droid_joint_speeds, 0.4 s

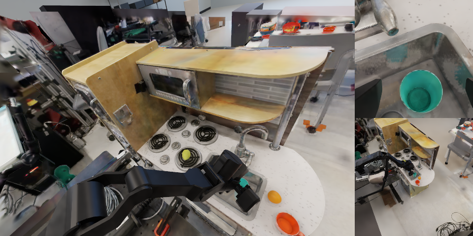R joints -20 159 103 8 1 1, 575 -216 58, 62 -25 -74, -37 -93 0, 64. Camera 326 -285 625, 46 59 -66, 64 -74 -22

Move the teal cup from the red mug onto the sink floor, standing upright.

done
